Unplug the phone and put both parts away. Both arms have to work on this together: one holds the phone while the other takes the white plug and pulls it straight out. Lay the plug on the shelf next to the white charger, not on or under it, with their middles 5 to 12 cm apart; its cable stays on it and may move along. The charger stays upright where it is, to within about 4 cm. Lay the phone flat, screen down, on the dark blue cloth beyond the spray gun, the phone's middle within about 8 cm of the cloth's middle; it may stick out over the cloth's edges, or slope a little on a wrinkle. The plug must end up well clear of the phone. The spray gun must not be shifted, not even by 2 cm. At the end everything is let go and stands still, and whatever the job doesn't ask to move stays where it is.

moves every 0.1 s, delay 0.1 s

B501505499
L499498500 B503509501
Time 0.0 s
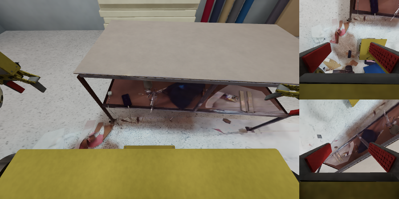C556 R626588303501596529423482561085e570479234 L375589320501600500600499502085e339561293 E500556

L499498500 B505514501
B506517502
B507518502
B507518502
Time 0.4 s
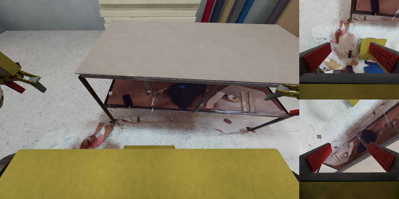C555 R629588305501596529423482562085e573479236 L378589323501600500600499502084e342561296 E500556

B507518502
B507518502
B507518502
B507518502
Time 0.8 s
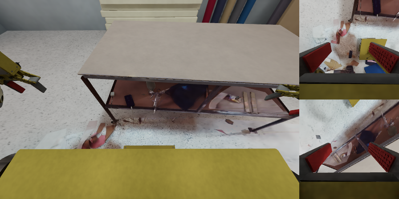C554 R628585306501596529423482561085e572476236 L377586323501600500600499502084e341558296 E500556

B507518502
B506518502
B506518502
B506518502
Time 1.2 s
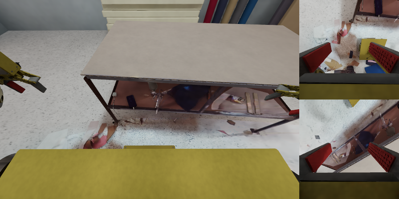C556 R625590302501596529424482562085e568481233 L374591321501600500600499501084e338563295 E500556

B507518502
B507518503
B507518503
B507518502
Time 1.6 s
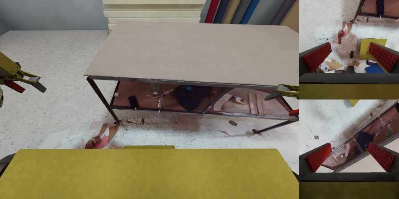C556 R624589303501596529423482562085e568480234 L373590321501600500600499502084e337562294 E500556

B507518502
B507518502
B507518502
B507519503
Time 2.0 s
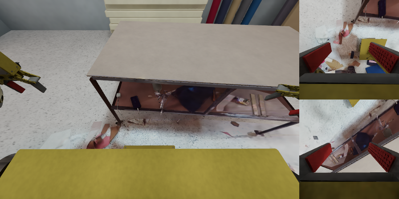C556 R628589298501596529424482563085e571480230 L377590319501600500600499501084e341562293 E500556

B507519503
B507518502
B507518502
B507518502
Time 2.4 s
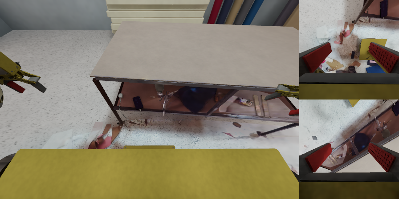C556 R624590302501596529423482562085e568480233 L373590320501600500600499502084e337563293 E500556

B507518502
B506518503
B506518502
B506518502
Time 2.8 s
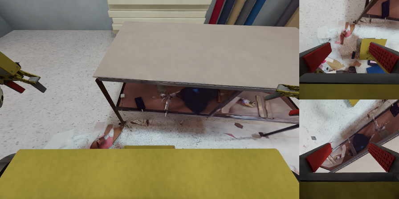C555 R625588302501596529424482562085e568478233 L374588322501600500600499501084e338560296 E500556

B507518502
B507518503
B507518503
B507518502
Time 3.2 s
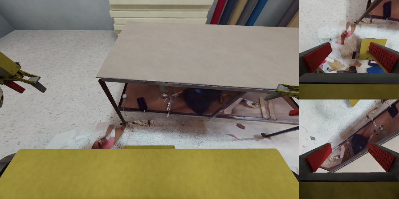C556 R624590302501596529424482562085e568480233 L373590321501600500600499502084e337562295 E500556

B507518502
B507518502
B507518502
B507518503
